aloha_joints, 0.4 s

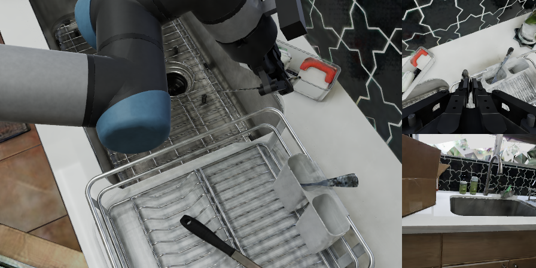R joints -189 -74 94 -139 -95 3, 705 2 535, 47 -16 -87, -24 -97 5, 6. Camera 472 -361 1126, 13 46 -88, 96 -28 0
[-3.302, -1.290, 1.633, -2.431, -1.651, 0.047, 0.07]

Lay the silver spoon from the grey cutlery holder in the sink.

[-3.110, -1.495, 1.792, -2.048, -1.638, 0.396, 0.00]
